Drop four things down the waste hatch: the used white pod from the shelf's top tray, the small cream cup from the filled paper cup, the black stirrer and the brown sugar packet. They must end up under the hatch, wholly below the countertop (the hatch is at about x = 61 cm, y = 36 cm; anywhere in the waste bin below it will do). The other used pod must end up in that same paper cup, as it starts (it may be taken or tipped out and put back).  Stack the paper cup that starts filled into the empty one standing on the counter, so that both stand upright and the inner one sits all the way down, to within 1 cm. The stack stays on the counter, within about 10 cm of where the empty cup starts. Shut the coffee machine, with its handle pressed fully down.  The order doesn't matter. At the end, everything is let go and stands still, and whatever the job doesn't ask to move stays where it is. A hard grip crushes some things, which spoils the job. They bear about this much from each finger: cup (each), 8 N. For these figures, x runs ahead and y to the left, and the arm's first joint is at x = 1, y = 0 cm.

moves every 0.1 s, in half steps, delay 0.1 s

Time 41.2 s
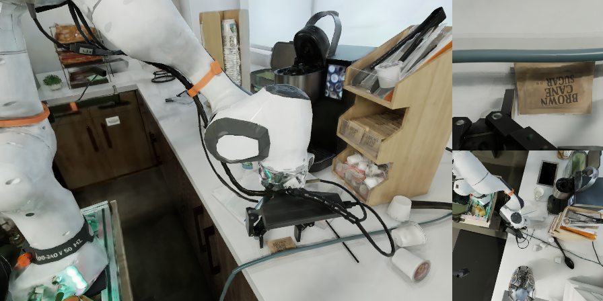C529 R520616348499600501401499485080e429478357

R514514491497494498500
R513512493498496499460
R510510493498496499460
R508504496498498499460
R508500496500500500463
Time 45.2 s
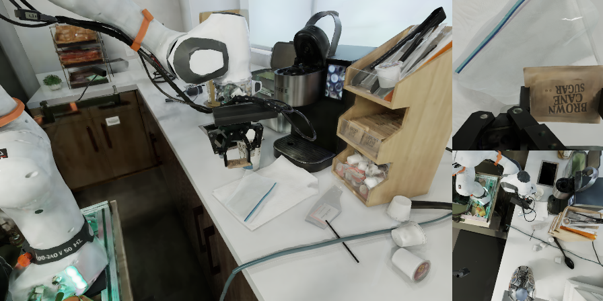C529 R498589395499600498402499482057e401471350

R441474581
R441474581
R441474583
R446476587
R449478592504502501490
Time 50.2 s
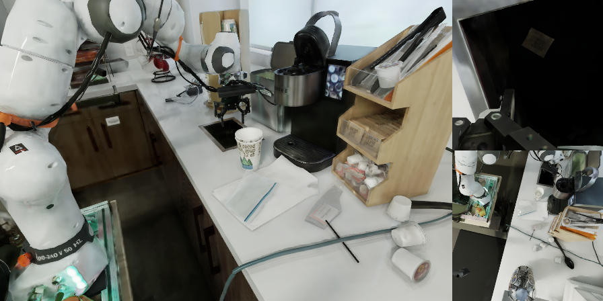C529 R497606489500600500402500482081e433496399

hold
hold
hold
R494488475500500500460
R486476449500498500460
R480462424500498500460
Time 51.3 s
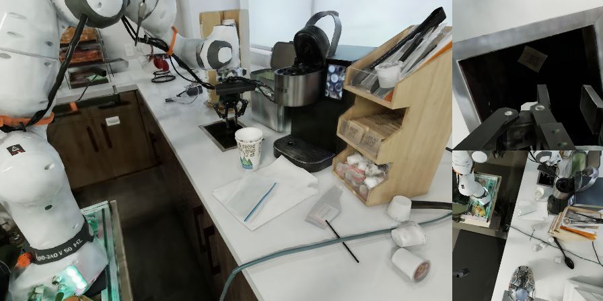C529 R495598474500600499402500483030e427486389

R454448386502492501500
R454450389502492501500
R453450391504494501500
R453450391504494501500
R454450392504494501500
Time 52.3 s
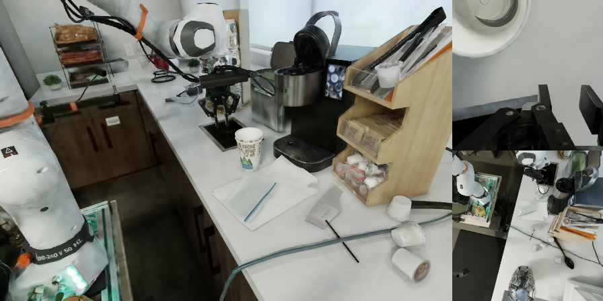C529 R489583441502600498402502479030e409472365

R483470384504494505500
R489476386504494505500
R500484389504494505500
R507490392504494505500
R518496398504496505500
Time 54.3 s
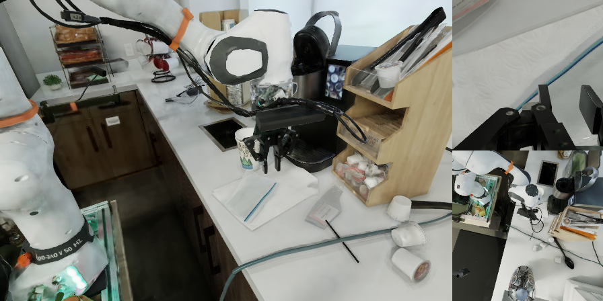C529 R523591381500600498403500477030e418474358

R576528440
R576528440
R576530440
R576532440
R576536440
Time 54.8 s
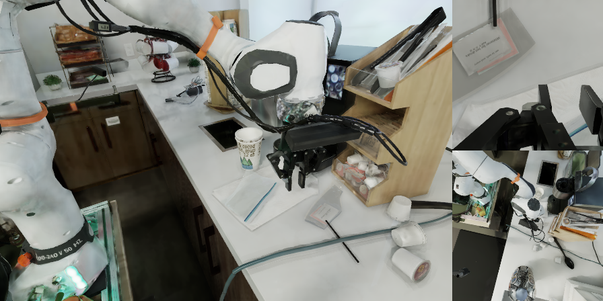C529 R535596369500600498403499477030e428478360

R576538440
R574540443
R568536451
R559532459
R542520474
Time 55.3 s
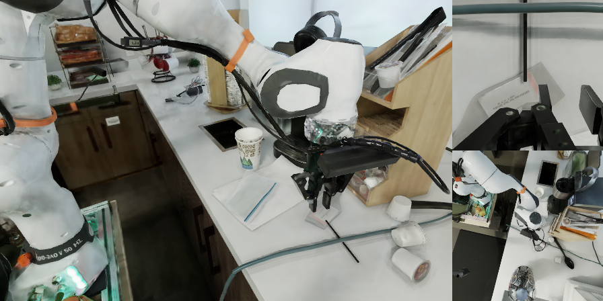C529 R546603358499600498403499477030e439483361

R535514481
R529510485
R527510485
R524510485
R523510487
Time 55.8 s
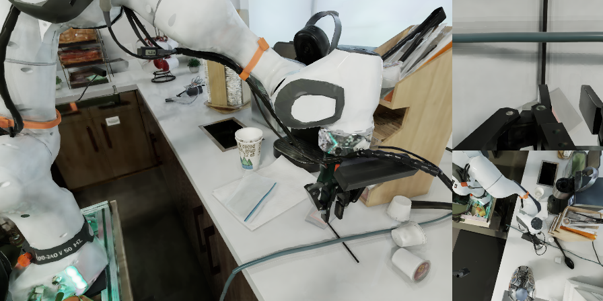C529 R551606355499600498403499477030e444487362

R521508489
R520508490
R520508490
R515504494
R510502497
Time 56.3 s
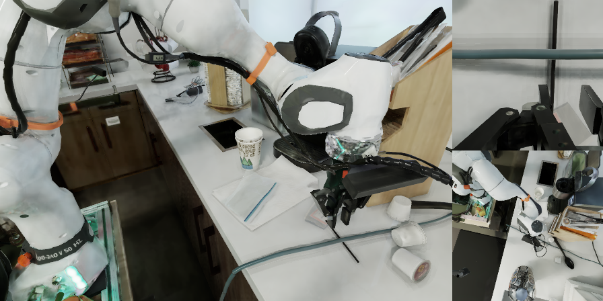C529 R553608352499600498403499477030e446489362

R507500500
R505498504
R505496504506496499500
R503496502506496499500
R503498500
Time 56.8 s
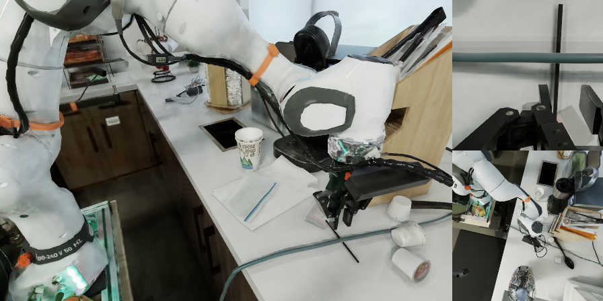C529 R554608352500600499403499476030e447489362

R501498498
hold
hold
hold
hold
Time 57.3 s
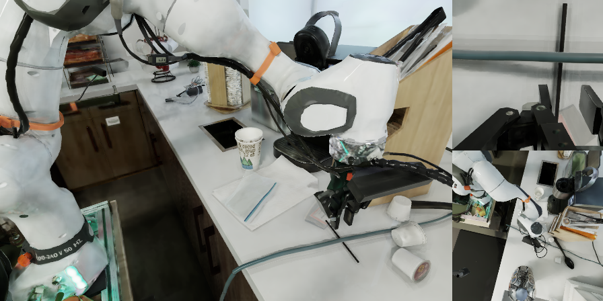C529 R554608352500600500403500475030e447490361

R498514499
R497526500
R497526500
R500528500
R503526500
R504524501
R504518501
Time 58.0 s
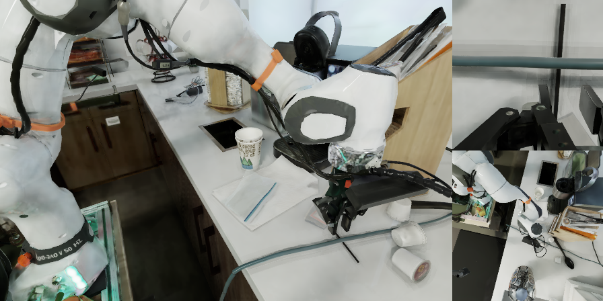C529 R553613352498600500403498475030e449491362

R504516501
R503516502
R503518502
R503518502
R503514502
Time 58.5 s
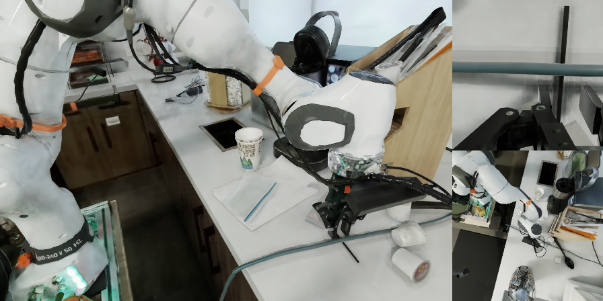C529 R554615352498600500403498475030e450492362

R503510502
R502504504
R502502504
R502502504
R502502504
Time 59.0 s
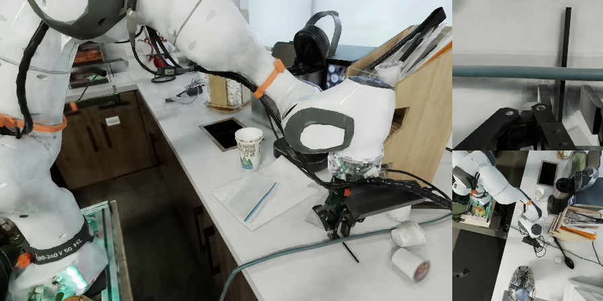C529 R554616352499600500403498475030e451493363

R500502503500500497470
R498502503501500498470
R496502502500500500474
R494502501500500500483
R496500499500500500492
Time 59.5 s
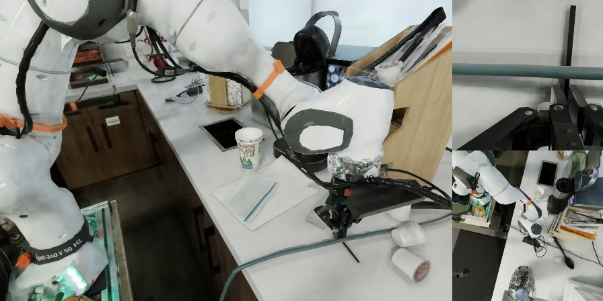C529 R554617352500600500403500475002e451493362

hold
R496498499
R496498499
R496498499
R496498499
R496498499
R496498499
R496498499
R497498500
hold
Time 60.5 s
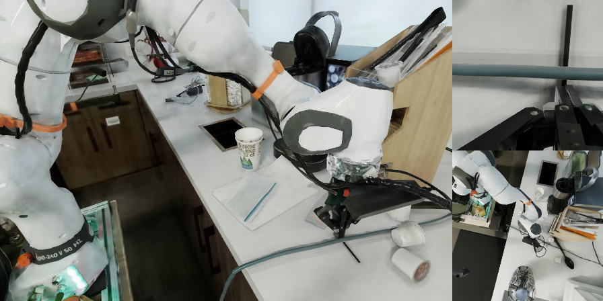C529 R554617352500600500403500475002e451493362

hold
hold
R499490502510500503498
R500482503521500506498
R498474506531500509498
R497470508539500512498
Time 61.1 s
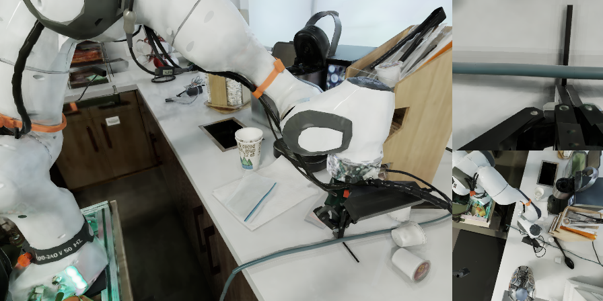C529 R553616352499600506403500475002e450492360

R493470525531500509498
R488472541521500506498
R478474569512500504498
R466474587508498503498
R451460584508500503498
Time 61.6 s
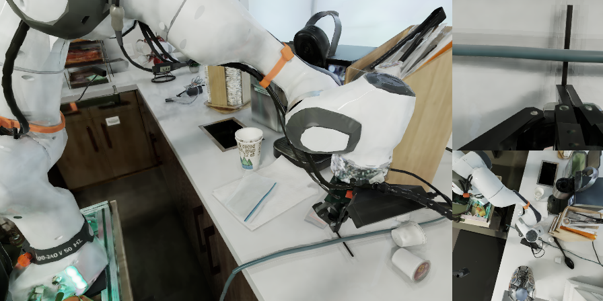C529 R551612357496598517404500474002e448490357

R440444572505504504498
R428416558503506502498
R415394548502506501498
R428412531500506503498
R447440517500506503498
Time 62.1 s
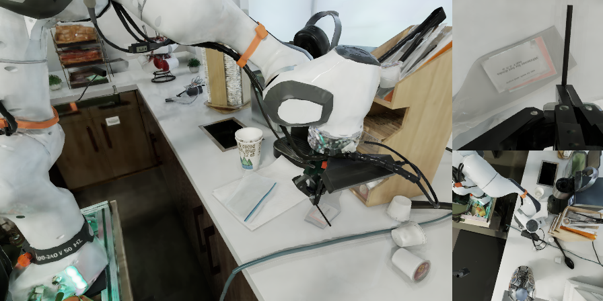C529 R541600369496598519404501473002e438483358

R466472504499506504498
R481496498498506506498
R491504498498504506498
R497504498498504506498
hold
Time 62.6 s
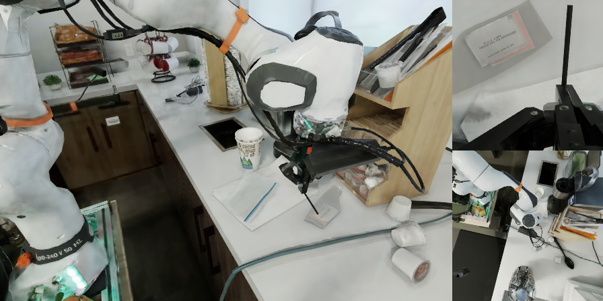C529 R536596370495598520403501474002e432479357

R504498498
R508498499
R508498499
R510498500
R508502499
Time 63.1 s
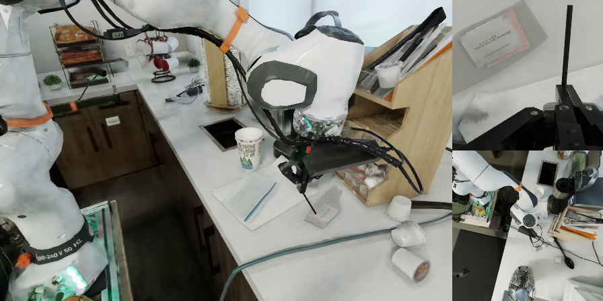C529 R536596370494598520403499475002e432479357

R506504499
R503504500
hold
hold
hold
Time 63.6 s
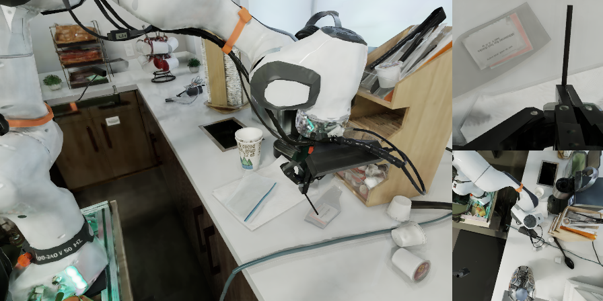C529 R537596370494598519403499475002e432479358

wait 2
R479492521498500499498
R458486541497500498498
R438478558494500498498
R422472569494500495498
R414468570495502494498
R413468567496502492498
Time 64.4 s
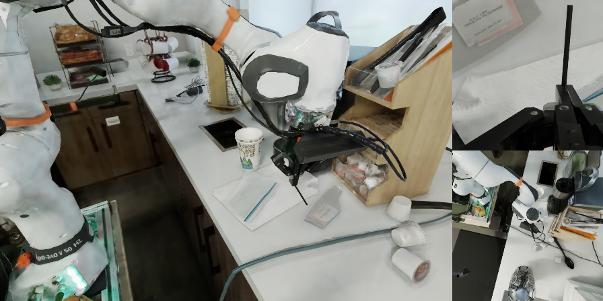C529 R530594379492599515403496474002e427477359

R413470564494502491498
R414472563494502491498
R416472564494502491498
R419474564494502491498
R420474562496502489498
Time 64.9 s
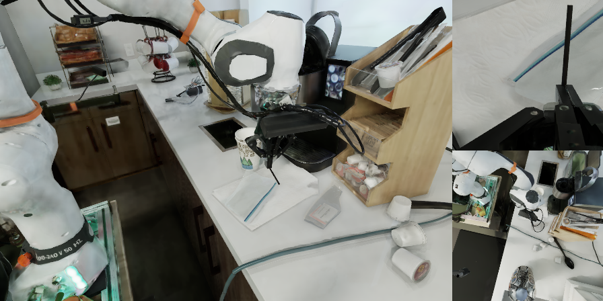C529 R517590392493599511403496475002e416473358

R420474562496502489498
R420474562496502489498
R420474562494502491498
R423476562494502491498
R423476562494502491498
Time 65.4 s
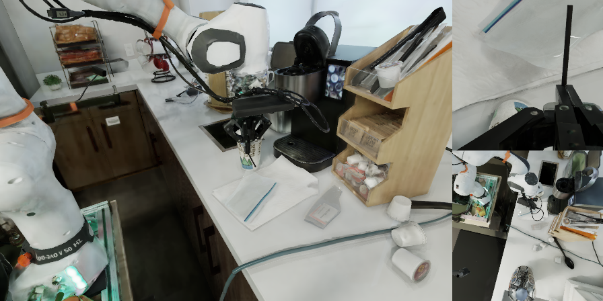C529 R504585405495600507403497475002e407471357

R424480563494502491498
R427482565493500492498
R432486569495500494498
R435488571494500495498
R443494575494502495498
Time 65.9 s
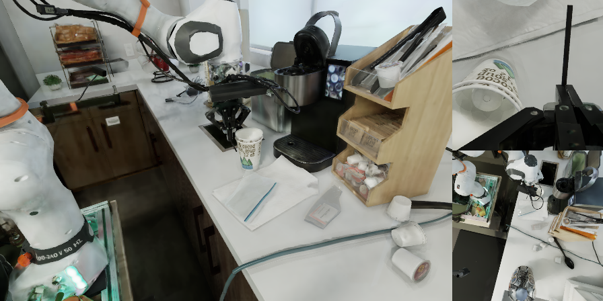C529 R493583419498600503403499475002e402471357

R450498578492502497498
R462502582495502496498
R473508588
R485516592
R494524596
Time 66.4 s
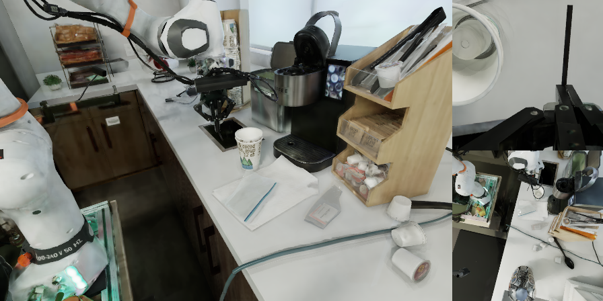C529 R484582434500600500403500475002e403471361

R503530601
R509534603
R517538606
R521542607
R526544608
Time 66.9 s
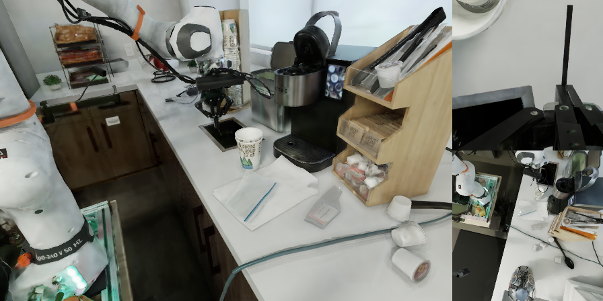C529 R484587450499600499403499475002e412474369

R527544609
R526544611
R525542612
R525542612
R522542613
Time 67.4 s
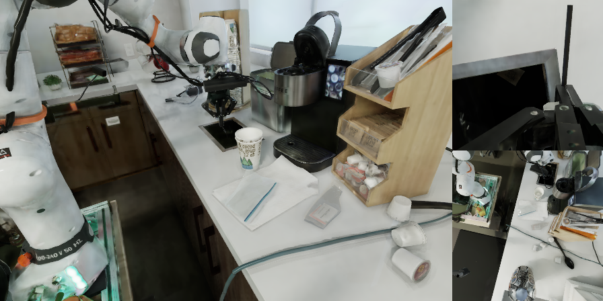C529 R488594467500600498403499475002e422480380

R523542611
R522542610
R519540603
R517534593
R515530579
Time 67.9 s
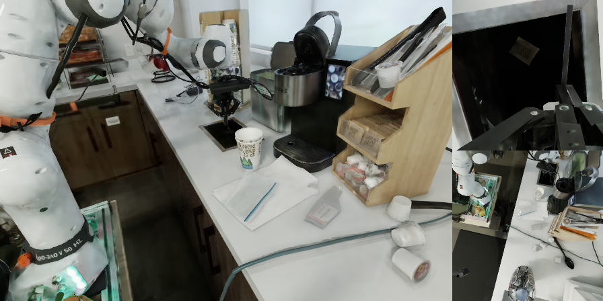C529 R491601484501600500403500475002e430488390

R510520556
R509514547
R508512539
R505510536
R503510532
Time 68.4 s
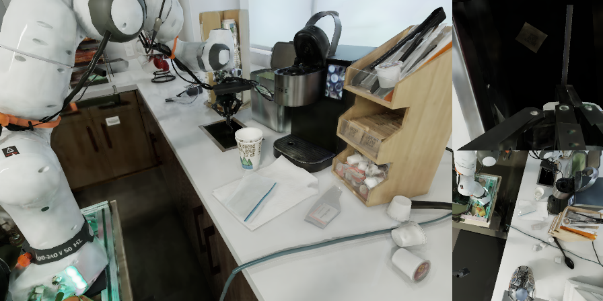C529 R493603491500600500403500475002e434495396

R501510531
R503510530
R502510527
R502510527
R501508521
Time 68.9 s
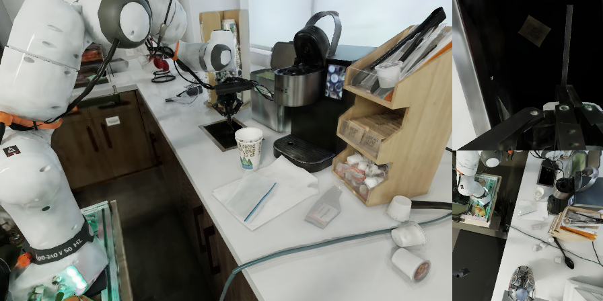C529 R493605495500600500403500475002e436498399

R501506516
R499504512
R498502509500500500538
R498502506500500500538
R496502505500500500535
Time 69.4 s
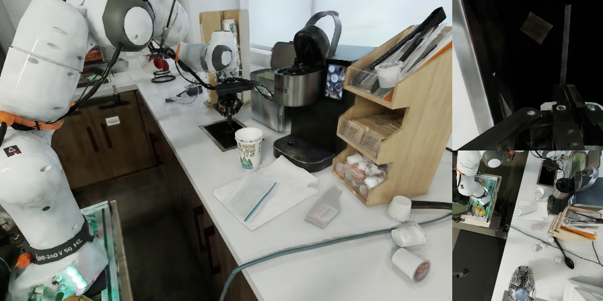C529 R494605497500600500403500475014e436499400

R498502503500500500526
R499502502500500500517
R499500502500500500509
hold
hold
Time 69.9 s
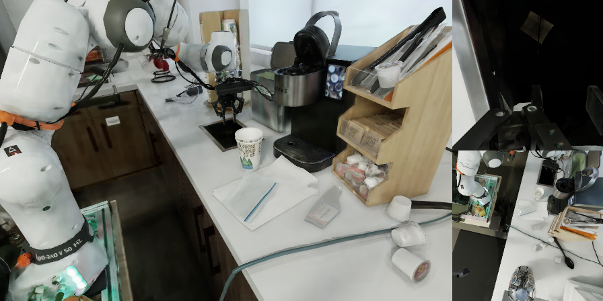C529 R493606498500600500403500475041e436499400

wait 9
R511456496507510498460
R522412491514522495460
R531370489519530495463
R531342483523534493473
R526334479525536494482
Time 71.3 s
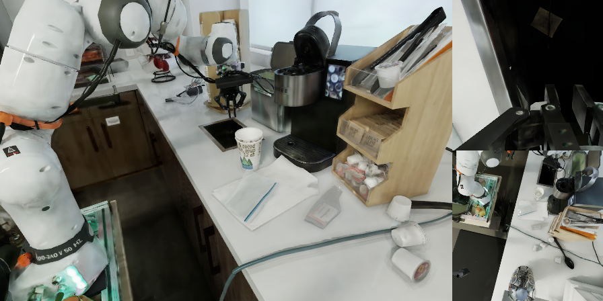C529 R498596498504600504401504485014e435496397

R519338475525536494491
R515346471524536495500
R513352467524536495500
R514354468525536497500
R516356467525536497500
